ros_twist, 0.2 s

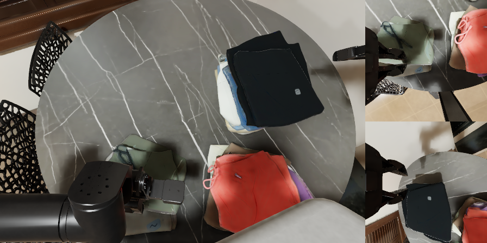R 548 -438 310, 48 8 -87, -3 100 8, 45. L 250 170 115, -9 -2 -100, -97 24 8, 10. Camera 164 62 844, 41 -5 -91, -12 -99 0

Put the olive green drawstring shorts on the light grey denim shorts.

right_twist: {linear: {x: 0.000, y: 0.000, z: 0.000}, angular: {x: 0.00, y: 0.00, z: 0.00}}
right_gripper: {position: 0.046}
left_twist: {linear: {x: -0.052, y: 0.014, z: -0.032}, angular: {x: 0.00, y: 0.06, z: 0.00}}
left_gripper: {position: 0.000}
